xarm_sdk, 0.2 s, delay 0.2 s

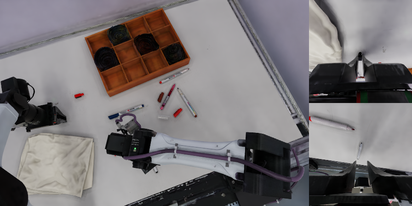R 151 8 50, -2 -1 -100, 31 -95 0, 38. L 409 286 13, -1 -2 -100, 99 -15 0, 11. Camera 152 4 755, 26 -9 -96, -34 -94 0
right.set_servo_cartesian([150.7, 7.6, 50.3, 180.0, 1.0, 18.0])
right.set_gripper_position(390)
left.set_servo_cartesian([408.6, 286.2, 12.7, -179.7, 1.2, 81.6])
left.set_gripper_position(118)

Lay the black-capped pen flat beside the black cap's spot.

right.set_servo_cartesian([150.8, 7.7, 50.2, 180.0, 1.0, 18.0])
right.set_gripper_position(393)
left.set_servo_cartesian([397.1, 298.1, 72.7, -178.2, -2.0, 76.2])
left.set_gripper_position(0)
